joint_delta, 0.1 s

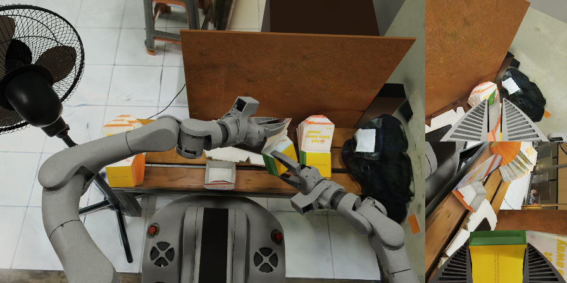R joints -109 -58 29 -124 -26 28 33, 465 -201 223, 63 59 -50, 38 32 87, 91. L joints -5 41 70 -119 -123 32 39, 533 -180 377, 44 -72 -53, -67 -66 33, 20. Camera -17 -9 1348, 44 2 -90, 5 -100 0

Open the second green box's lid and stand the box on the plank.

R502547473537441563392497 L530565470546440505406499
